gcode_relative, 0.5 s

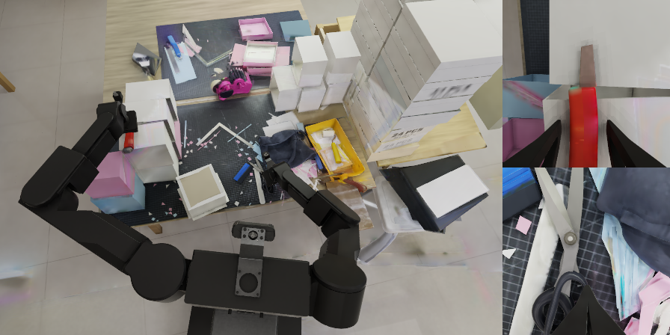R 505 -53 27, 24 16 -96, 55 -83 0, 0. L 494 487 337, 25 8 -96, 29 -96 0, 44. Camera -84 -2 1266, 45 3 -89, 10 -99 2

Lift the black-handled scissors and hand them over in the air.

T1 G91 G1 X0.6 Y2.7 Z7.1 A0.2 B0.3 C0.0 S0.0
T2 G91 G1 X-2.1 Y0.2 Z7.0 A0.0 B0.1 C0.0 S45.9
